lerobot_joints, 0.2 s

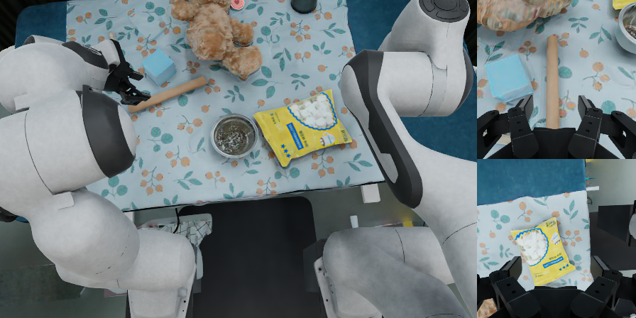R joints 0 -42 -1 -153 1 113 45, 332 -249 313, 2 2 -100, -100 2 -2, 85. L joints -3 6 20 -142 -53 136 83, 470 303 123, 19 -50 -85, -93 -37 1, 57. Camera -49 29 1126, 30 1 -96, -1 -100 -1
{"right_j1.pos": -0.1, "right_j2.pos": -41.6, "right_j3.pos": -0.5, "right_j4.pos": -153.2, "right_j5.pos": 0.7, "right_j6.pos": 112.7, "right_j7.pos": 45.4, "right_grip.pos": 100, "left_j1.pos": -3.5, "left_j2.pos": 5.7, "left_j3.pos": 20.1, "left_j4.pos": -141.7, "left_j5.pos": -53.4, "left_j6.pos": 135.9, "left_j7.pos": 82.7, "left_grip.pos": 67}

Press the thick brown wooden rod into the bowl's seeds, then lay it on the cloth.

{"right_j1.pos": -0.1, "right_j2.pos": -41.6, "right_j3.pos": -0.5, "right_j4.pos": -153.2, "right_j5.pos": 0.7, "right_j6.pos": 112.7, "right_j7.pos": 45.4, "right_grip.pos": 100, "left_j1.pos": -3.1, "left_j2.pos": 7.2, "left_j3.pos": 19.8, "left_j4.pos": -141.0, "left_j5.pos": -56.1, "left_j6.pos": 135.6, "left_j7.pos": 84.9, "left_grip.pos": 62}
